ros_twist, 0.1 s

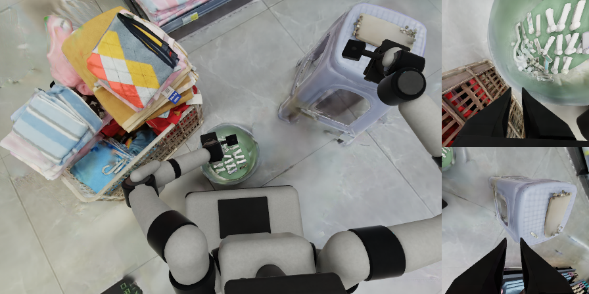R 469 -364 595, 31 -18 -94, 81 -46 35, 23. L 397 111 155, 28 4 -96, -94 -18 -29, 18. Camera 137 86 1249, 22 -2 -98, -8 -100 0

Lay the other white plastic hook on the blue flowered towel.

right_twist: {linear: {x: -0.018, y: 0.023, z: 0.007}, angular: {x: 0.00, y: 0.00, z: 0.00}}
right_gripper: {position: 0.024}
left_twist: {linear: {x: 0.014, y: -0.023, z: -0.030}, angular: {x: 0.00, y: 0.00, z: 0.00}}
left_gripper: {position: 0.017}
